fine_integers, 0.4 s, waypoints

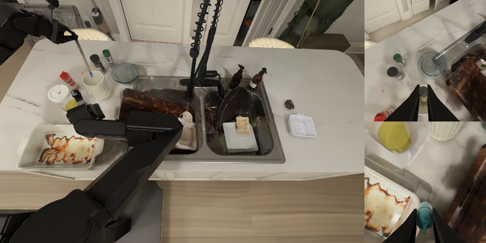R 509 -42 162, 39 26 -88, 52 -85 -2, 21. L 770 10 360, 56 -43 -71, -60 -80 1, 10. Base. Camera 191 -409 792, 44 -3 -90, 0 -100 4
50932,-4200,16225,-28065,-7846,-6898,2129,77035,1008,35973,25584,-8471,10569,1014,0,0,0

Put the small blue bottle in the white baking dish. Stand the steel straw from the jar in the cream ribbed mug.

41345,2697,11739,-27486,-9112,-6933,848,79533,-663,27271,26662,-8793,8622,0,0,0,3
